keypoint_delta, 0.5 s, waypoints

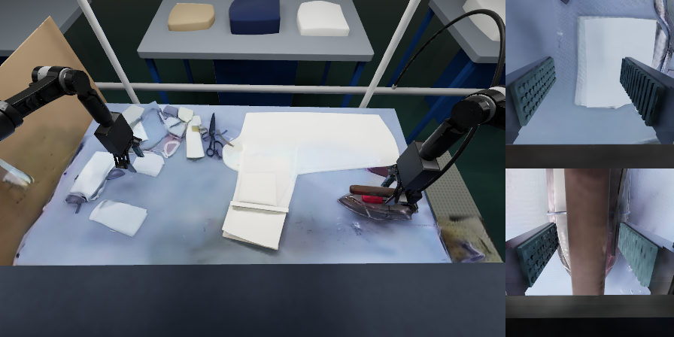R 426 689 352, 0 100 0, -11 0 -99, 55. L -429 719 497, 0 100 0, 16 0 99, 59. Base. Head 0 57. Camera 771, -1 84 55, 100 1 0

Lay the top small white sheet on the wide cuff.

R500500500501499512499499489 L504507500498501489502501510 B500500500 E500499
